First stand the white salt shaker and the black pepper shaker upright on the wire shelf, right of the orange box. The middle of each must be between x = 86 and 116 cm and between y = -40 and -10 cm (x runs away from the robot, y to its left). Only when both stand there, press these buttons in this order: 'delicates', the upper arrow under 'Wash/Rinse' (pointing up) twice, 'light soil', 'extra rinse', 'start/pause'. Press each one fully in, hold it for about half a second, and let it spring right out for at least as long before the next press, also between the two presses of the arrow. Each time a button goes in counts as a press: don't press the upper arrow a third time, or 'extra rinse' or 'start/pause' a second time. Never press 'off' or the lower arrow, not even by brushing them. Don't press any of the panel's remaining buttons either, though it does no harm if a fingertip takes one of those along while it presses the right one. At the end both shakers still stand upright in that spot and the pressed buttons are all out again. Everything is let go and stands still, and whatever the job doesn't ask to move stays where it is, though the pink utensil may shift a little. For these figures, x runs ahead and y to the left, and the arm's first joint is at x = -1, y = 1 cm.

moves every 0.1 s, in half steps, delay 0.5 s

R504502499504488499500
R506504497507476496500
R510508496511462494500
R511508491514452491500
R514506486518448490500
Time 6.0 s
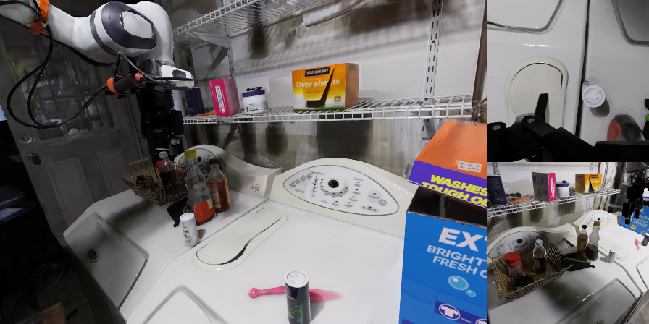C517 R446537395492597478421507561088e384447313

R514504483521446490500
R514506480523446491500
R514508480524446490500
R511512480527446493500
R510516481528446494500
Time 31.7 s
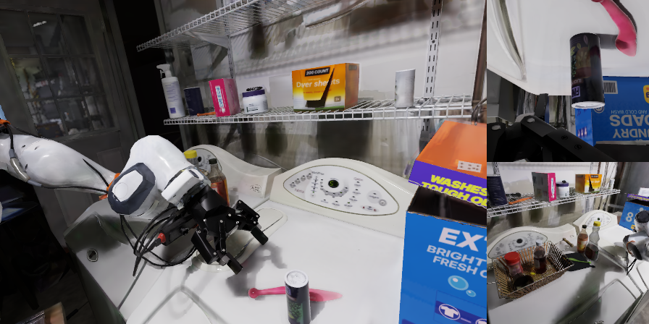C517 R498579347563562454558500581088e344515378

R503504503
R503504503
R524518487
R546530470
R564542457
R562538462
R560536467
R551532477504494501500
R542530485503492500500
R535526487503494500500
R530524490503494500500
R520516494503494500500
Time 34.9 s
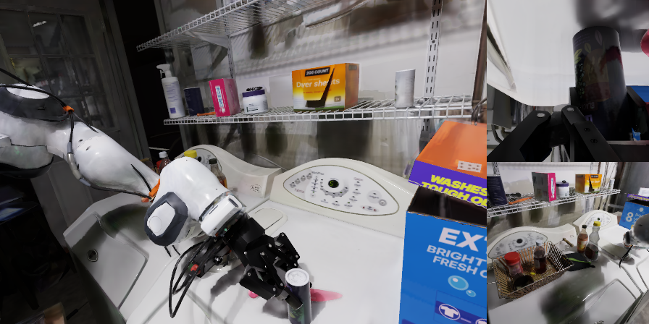C517 R516591335563563455558500581041e376509387

hold
hold
hold
hold
hold
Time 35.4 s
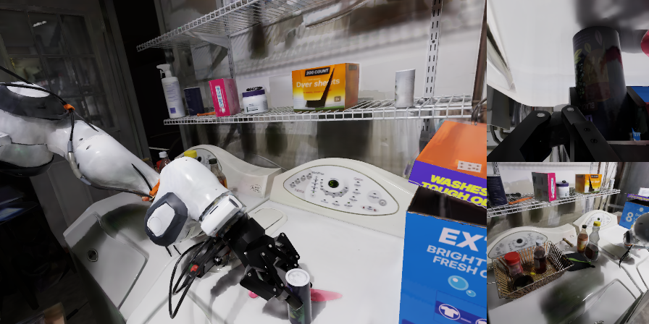C517 R516591335563563455558500582041e377508387

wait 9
R499466501499494501490
R501428504499488501490
R512388520500478500490
R522350535501472499490
R532340559504466499490
R536344577506462500490
R542360591503458500490
R551370603503456500490
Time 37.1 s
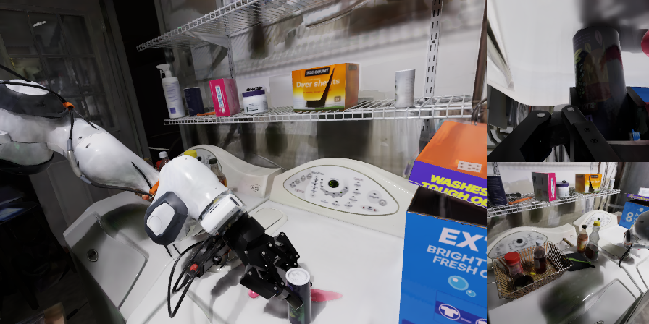C517 R517589335564563456555502583041e377505386

R558374609503456500490
R562372614503456497490
R565370616503456497490
R567370615503454497490
R568372614501454499490
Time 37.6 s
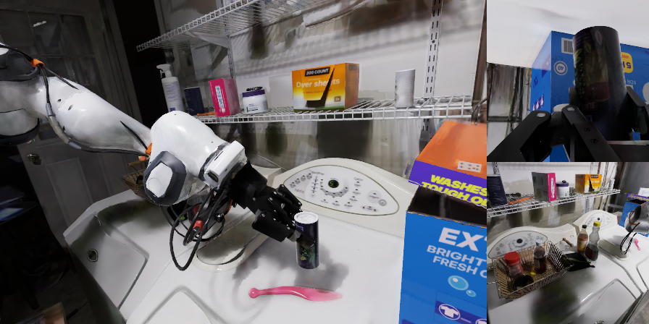C517 R525565345571563470538501593041e377487379

R570372612501454499490
R570372612501454499490
R568376614501454501490
R565380616501454501490
R564384621500454503490
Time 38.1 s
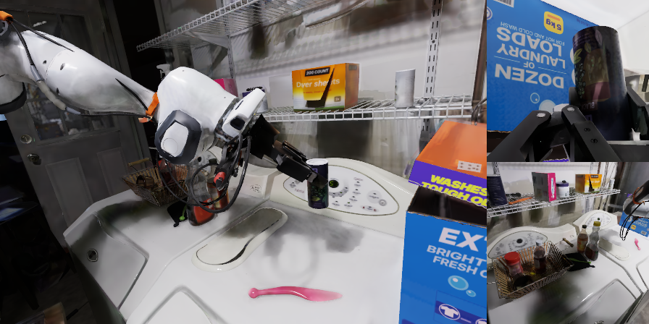C517 R534549362576564488515501599041e381473369

R568392625499454501490
R568398628497454503490
R567418618496458501490
R561438607494464503490
R558458598493468502490
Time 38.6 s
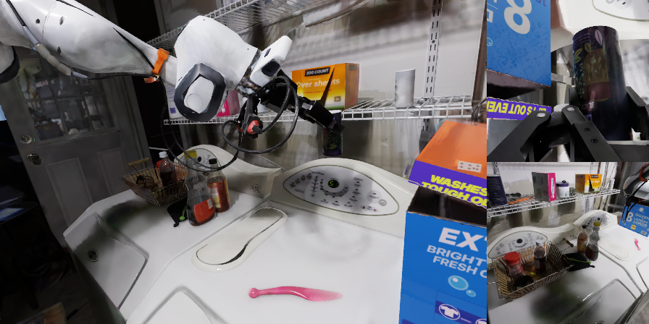C517 R549526381577562510488499599041e392463356

R536486577492476503490
R539504580490478504490
R546520584490478504490
R556528591489478506490
R552538578489484506490
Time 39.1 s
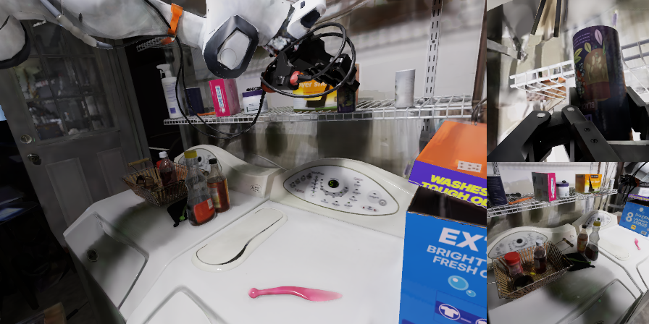C517 R563507398574561530465497593041e406460349

R552552573489488506490
R548562571489490506490
R543566570487490507490
R538568567487490507490
R532570562487490507490
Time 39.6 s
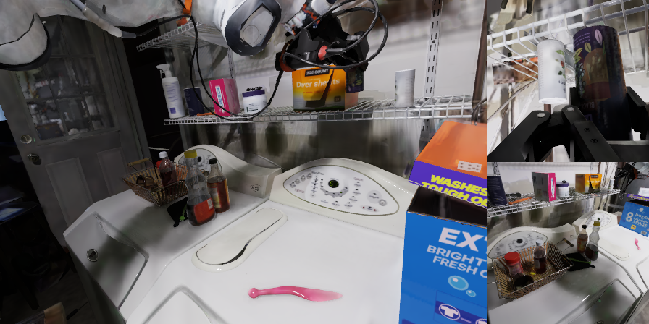C517 R571498407570559540452497588041e416463348

R525570558489492506490
R521572553490492507490
R516572552489494509490
R513574552489494509490
R513574552489494509490
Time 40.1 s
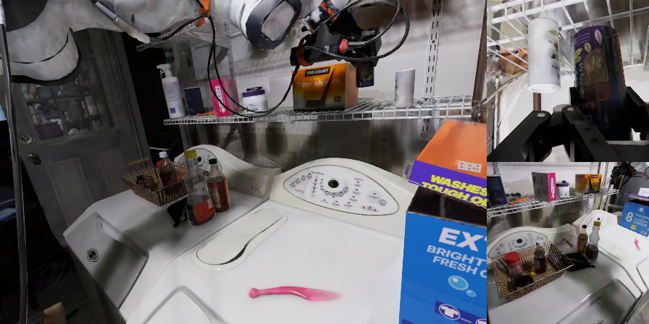C517 R579497412568559543448498585041e424470350

R509576551490494510490
R505576547490496510490
R499576544490496510490
R496576541490496510490
R494578541490496510490
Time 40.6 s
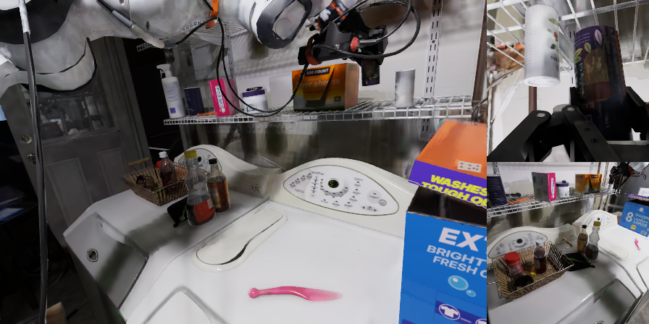C517 R583496415568559545446499584041e429474351

R494578541490498510490
R496572535492498509490
R498558525493500507490
R499538516496502504490
R499516504
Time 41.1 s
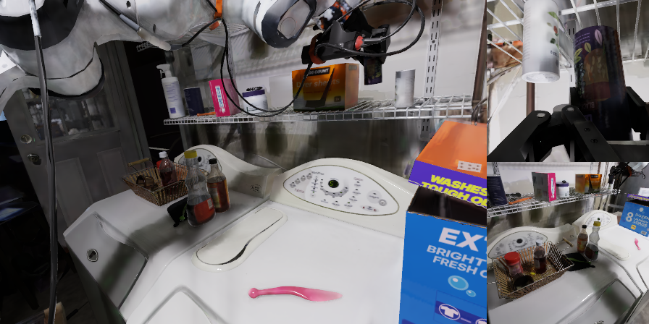C517 R585496416568558545445499583041e431476351

hold
R498490493
R498490490
R497496494
R496502496
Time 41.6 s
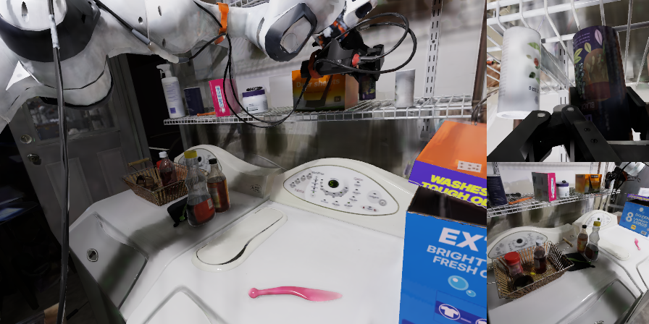C517 R584506421564563544443500582041e433480354

R494502497
R494502497
R494502497
R494502497
R494502497
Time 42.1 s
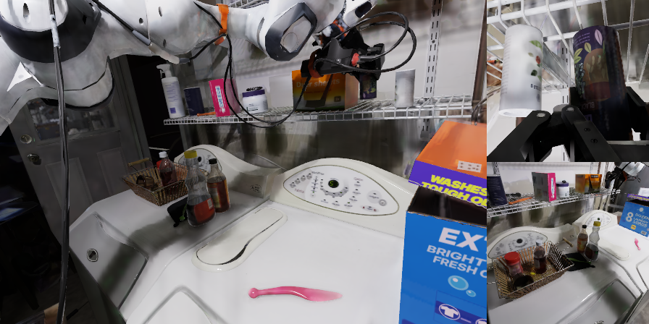C517 R585505421565563543444500583041e433481355

R504512504
R513520510
R520524514
R526526517
R531526519
R531518517
R528516514
R524516510
R521516510
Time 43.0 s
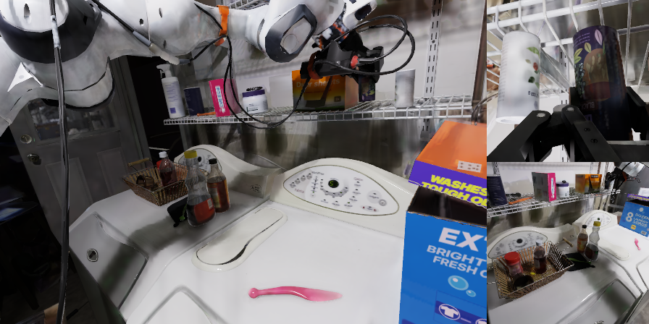C517 R584507421564564543444500583041e433481355

R521518510
R520516508
R520512508
R521506507
R521506507
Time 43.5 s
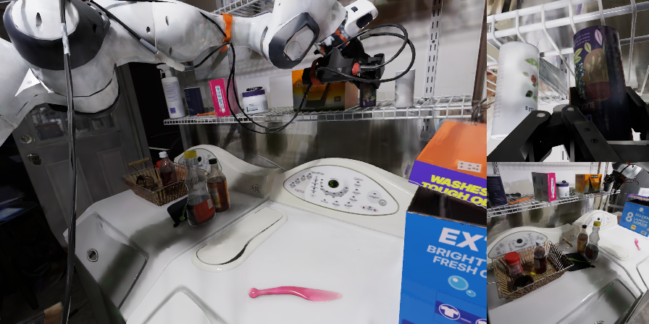C517 R586511423563565542444500583041e435484356

R521506507
R520506505
R517506505
R510506504
R506506503
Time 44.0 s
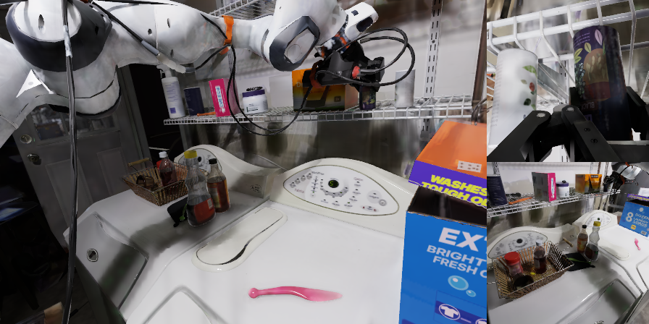C517 R586513423563565542444500583041e435484356

R501506501
R499506499
R497506500
R496506499
R496506499
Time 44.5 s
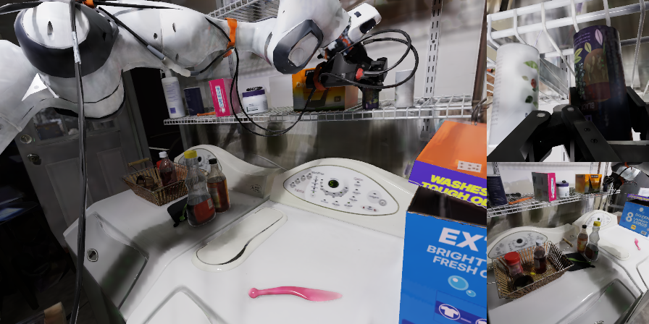C517 R588512424564563543444500583041e437486355

R496506499
R496506499
R496506499
R496506499
R496504499500500503525
R496502499500500503525
R496500499500500503525
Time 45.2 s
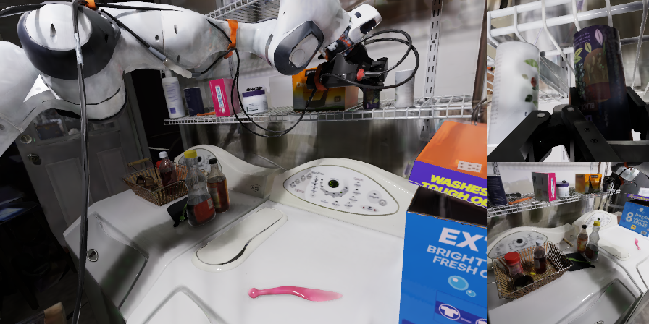C517 R589513424565563544444500583041e438487356

R497488500500500500516
R494476500501500499507
R493468499
R469460483
R446452467
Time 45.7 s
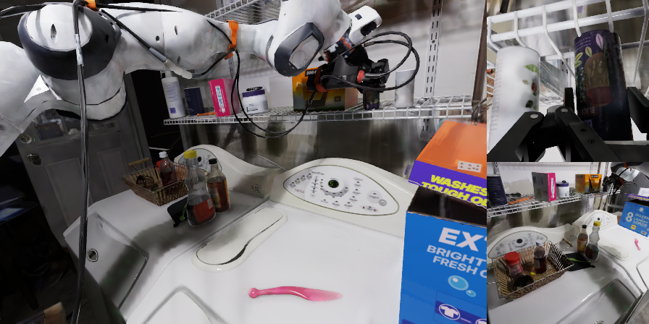C517 R589514424564563543444500583049e438487356

R440448464
R417452459503498500500
R400462453
R390472446503496503500
R383498456503492503500
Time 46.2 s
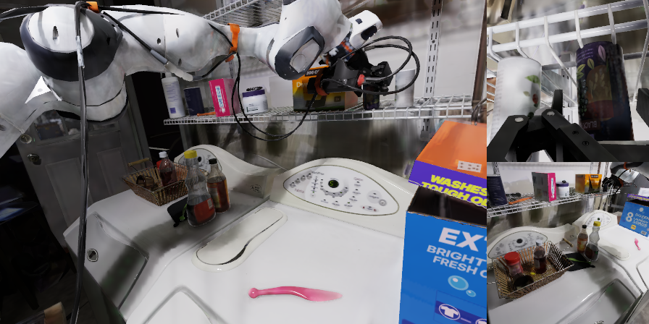C517 R588516423564564542444501583066e437486356

R385520466503490503500
R388538478503488503500
R397550492503486503500
R404554501504484501500
R412552507503484500500
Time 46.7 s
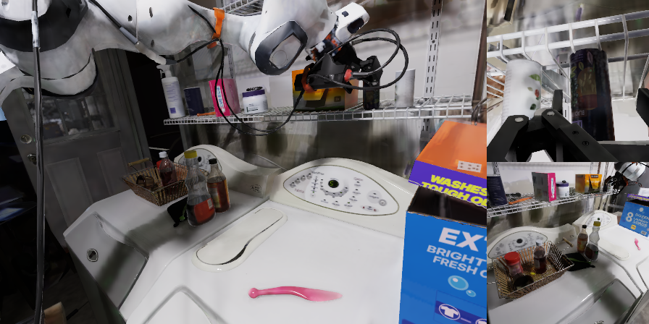C517 R578513418564563543443502582066e427475353

R436526502504488499500
R443524504504490499460
R448526505504492499460
R445536508504490499460
R458520503504494499460
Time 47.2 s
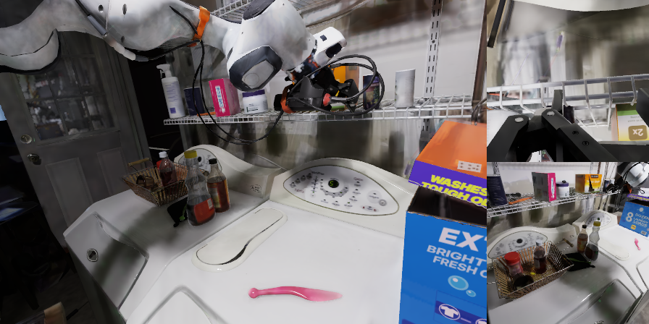C517 R563525417559565548436501577066e419466348

R459522508504494499460
R459524510503496497467
R455536515503494497477
R466520509503498497487
R469526512503498497500
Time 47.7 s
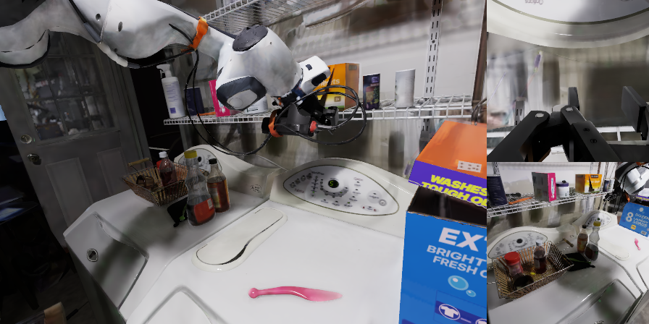C517 R553538420554566552431500572038e418464347

R473532516
R471546522501498496500
R482534516
R485538519
R486540520
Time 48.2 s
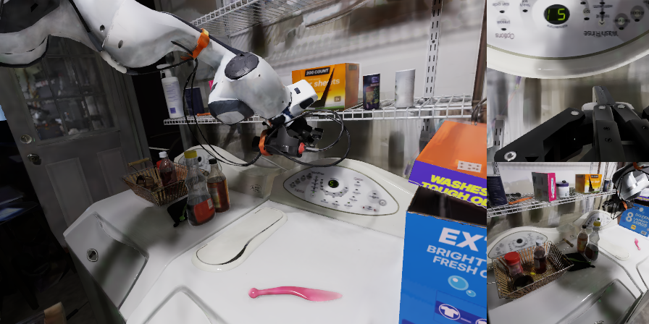C517 R545549424551567554428499569000e418465348

R486542526
R495528523
R503522523
R507514521501504496500
R510510521501504496500
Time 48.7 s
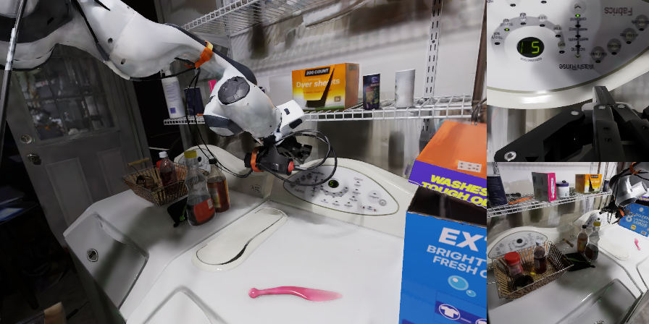C517 R538561428550567555426499567000e420467350

R509506520500504494500
R510502518500504494500
R512496517500504494500
R510492515500504494500
R512490514500504494500
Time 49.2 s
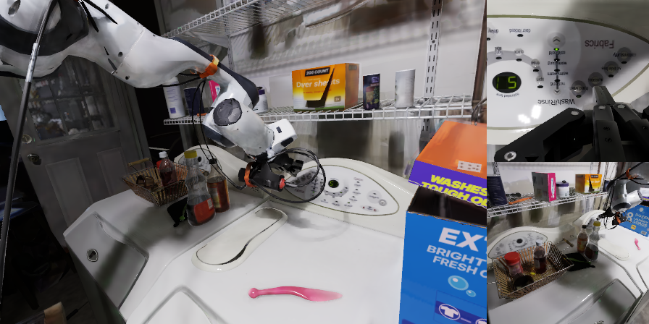C517 R533570431549567556426498567000e421470353

R510490513500504494500
R510490513500504494500
R511486511500504494500
R514480508500506494500
R517476505500506494500
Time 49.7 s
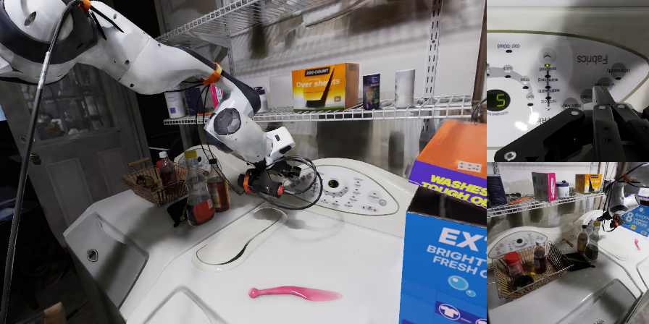C517 R532576434548567556426498567000e422473356

R518472504500504494500
R518472504500504494500
R518472504500504494500
R514476503500504494500
R510484501
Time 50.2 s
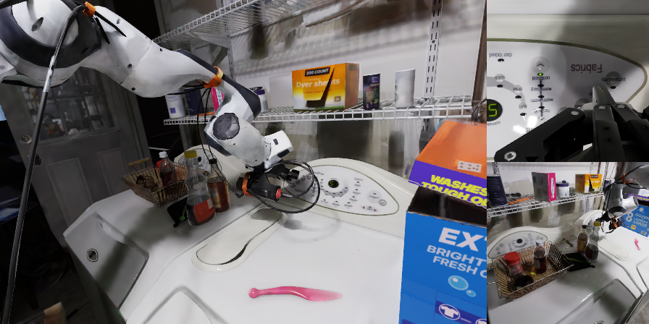C517 R531579435548567556426498567000e422474357

R503494500
hold
hold
hold
hold
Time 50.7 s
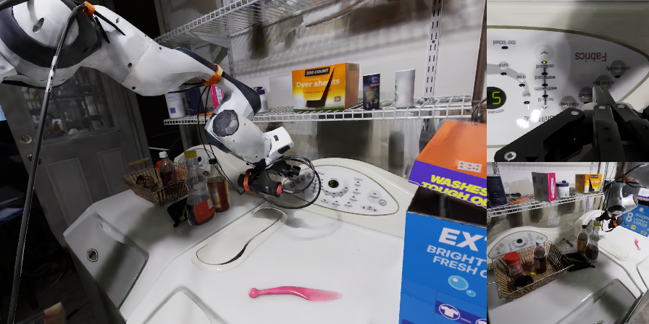C517 R532576436550566555426499568000e422474358

hold
hold
hold
hold
R517512517
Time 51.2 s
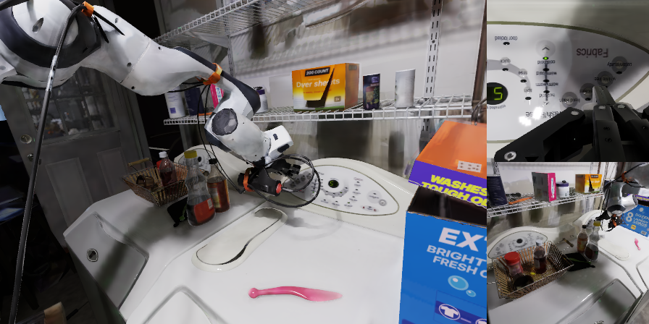C517 R533575436552566555427500569000e422474358

R533526532
R542532538
R544536538
R540530531
R534522525
R529514519
R524508515
R520506511
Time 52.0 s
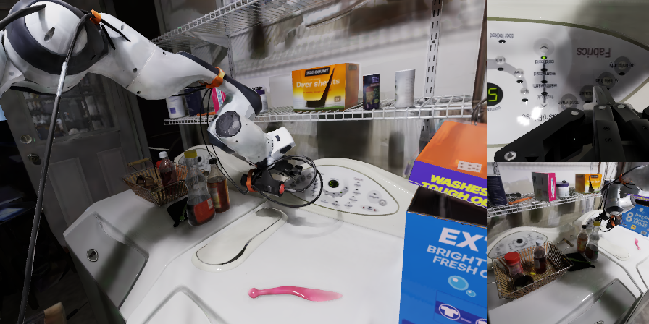C517 R535577439552566555427501568000e423478360

R517506511
R514508508
R513508507
R511508505
R511506505
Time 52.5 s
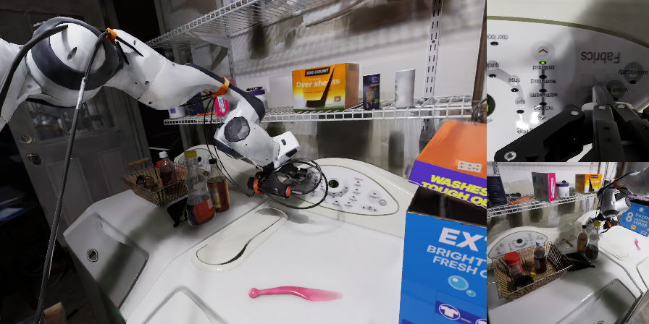C517 R539581442552566554427502568000e426484364

R510506504
R510506504
R509504503
R509504503
R497494492
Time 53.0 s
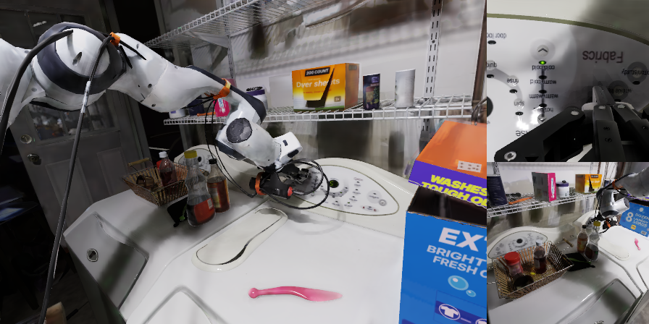C517 R540582443552566555427502568000e426485365

R486484480
R494472460
R502462441
R520462433
R536464434
R522476454501494504500
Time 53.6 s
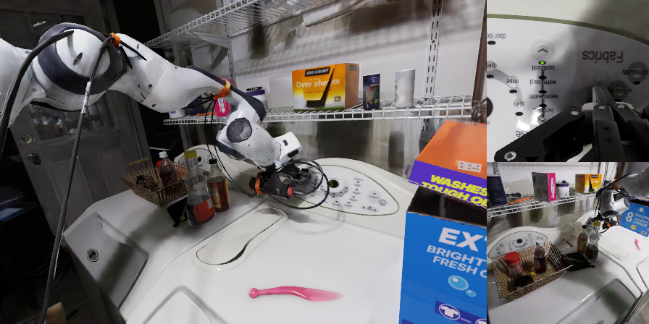C517 R540582443552566554427502568000e426485364

R514490480503494506500
R506502500504496507500
R500506511504496507500
R502510516503496506500
R504510515503496506500
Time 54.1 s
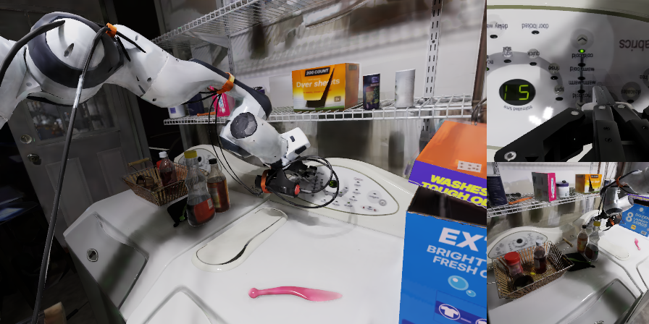C517 R546578436554565553429503570000e428483362

R507510515503498506500
R507510515503498506500
R507510513503498506500
R506510511
R506508511
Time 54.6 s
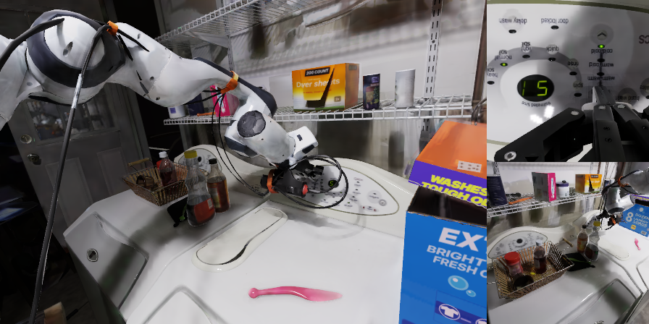C517 R549577434554565554428502569000e429483360

R506506508
R506506508
R504506507
R504506507
R504504507
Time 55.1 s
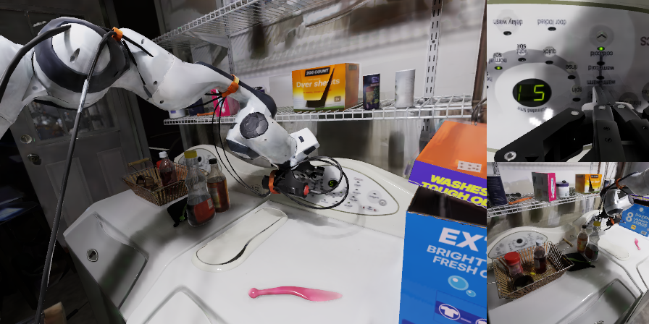C517 R550579436553566553428502569000e430485361

R504504507
R493494496
R483486486
R484486487
R486488489
R486488489
R484490490
R484490490
R484490490
R484490490
R486490492
R486492495
R489494497
R493498499
R496502501
R500504503
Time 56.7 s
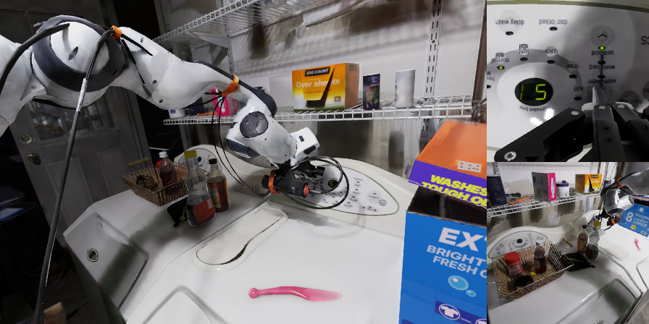C517 R550578435553566554428501569000e430484361

R501504504
R503504503
R503502503
R504502501
R506502500
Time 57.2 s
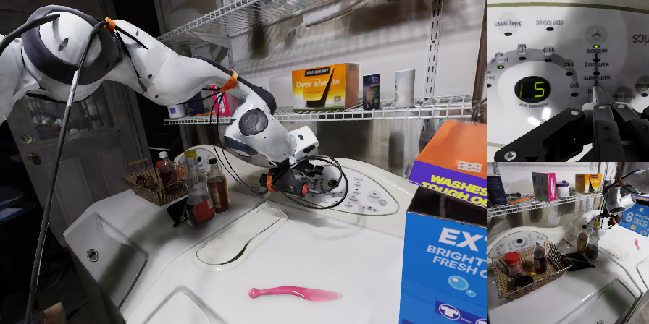C517 R548577434551566555427499569000e429481359

R506502500
R506502500
R506502503
R504502504
R504500504
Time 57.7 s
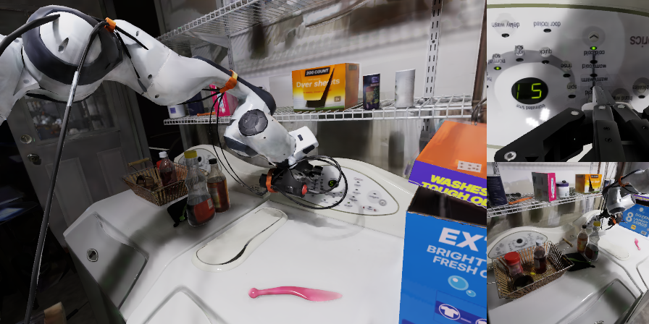C517 R548577434551566555427499568000e429481359

R506500503
R504500501
R504502501
R504502501
R504502501
R503502500
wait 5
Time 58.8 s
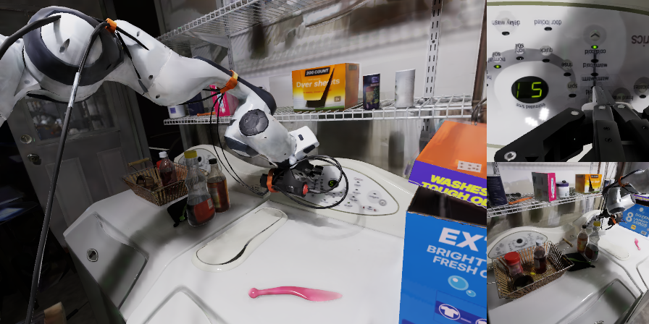C517 R548577435551566555427500568000e429482359

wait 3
R504502504
R509506508
R510508510
R511510511
R510510510
R511510508
R510508507
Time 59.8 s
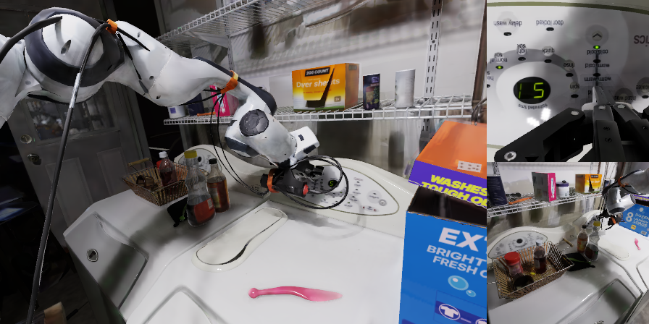C517 R549577434551566555427499569000e430482359

R509508506
R507506504
R507508504
R507508504
R507508504
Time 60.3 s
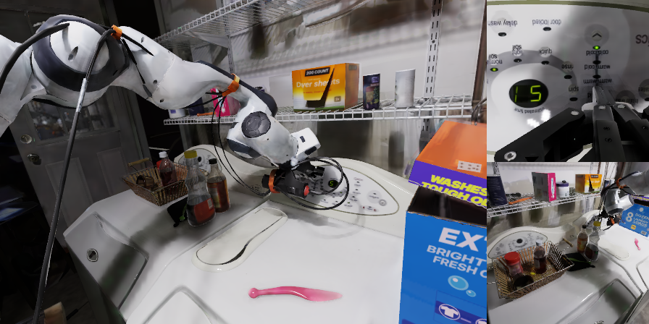C517 R550579436551566555427499569000e430484361

R507506504
R507506504
R497496492
R486486480
R489496453
R493506427
R493510418
R503520414
R509526422503492500500
R513530432503492500500
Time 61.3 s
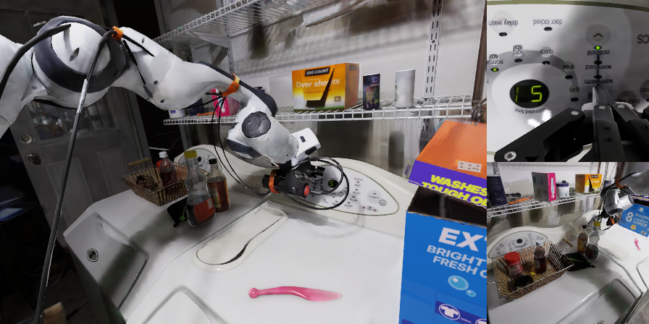C517 R550579436552566555428499569000e430485361

R513526455503492500500
R515524479503492500500
R510518501501494499500
R510512515503494497500
R509506520503494497500
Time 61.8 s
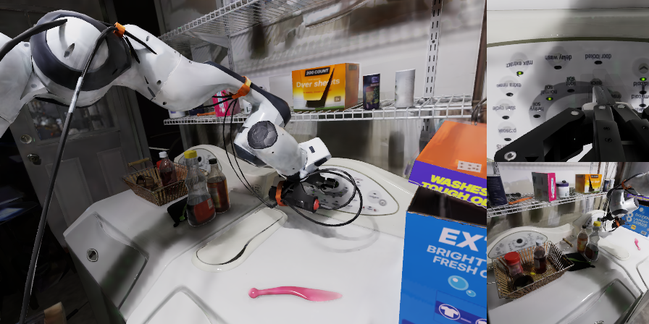C517 R554584424553567552429501571000e433484358

R509504517503494497500
R507502515503494497500
R506500514503494497500
R504500513
R506500511
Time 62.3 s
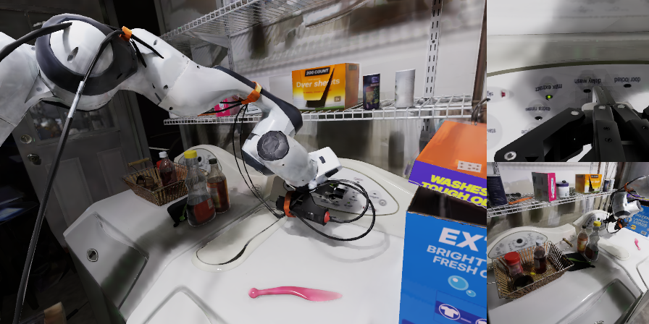C517 R557589418552567553429500570000e436486356

R506500511
R506500511
R506500511
R506500511
R506500511
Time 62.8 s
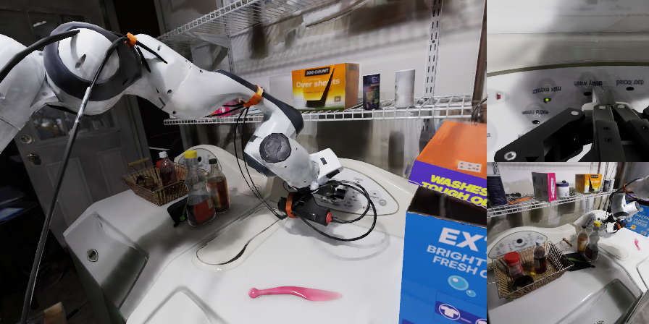C517 R558590420552567553428500570000e437488357

R504500510
R493490499
R481480488
R491474463
R499468443
R499468443
R505470449503494500500
R507476462504492501500
R505482472503492500500
R504486476501492501500
R504488482501492501500
R501488487501492501500
R501490496504494501500
